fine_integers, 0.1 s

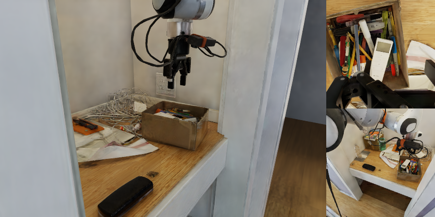R 663 -219 225, 0 4 -100, -8 100 4, 79. Camera 202 413 413, 60 -72 -33, -77 -64 0
66266,-21896,22548,1192,-31372,-653,7922

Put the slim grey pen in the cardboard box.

65892,-22486,21955,1286,-31378,-58,8780
